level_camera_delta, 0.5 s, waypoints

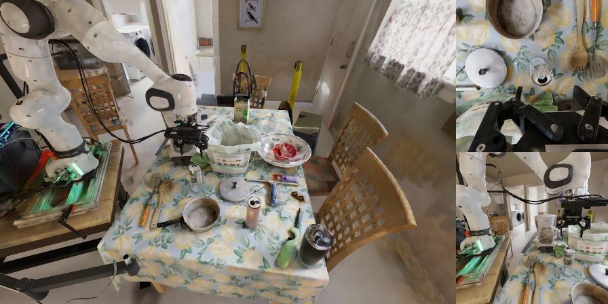R -162 548 675, 0 100 -1, -99 0 13, 87. Camera 778, 0 62 79, 100 0 0

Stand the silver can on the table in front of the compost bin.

R501500500501499500501
